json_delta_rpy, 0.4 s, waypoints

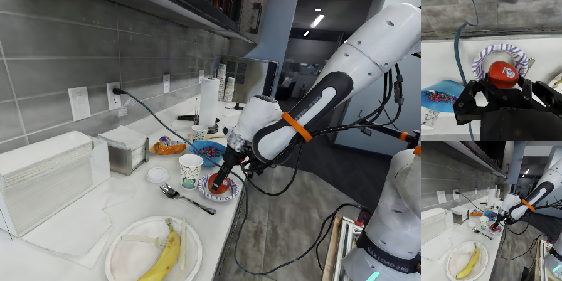R 496 103 49, 28 7 -96, -25 97 0, 77. Camera 194 641 484, 51 -76 -40, -80 -59 11

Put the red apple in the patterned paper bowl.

{"arm": {"position": {"x": -2.9, "y": -4.6, "z": -5.7}, "rotation": {"roll": 0.2, "pitch": -0.4, "yaw": 0.9}, "grip": 0.56}}
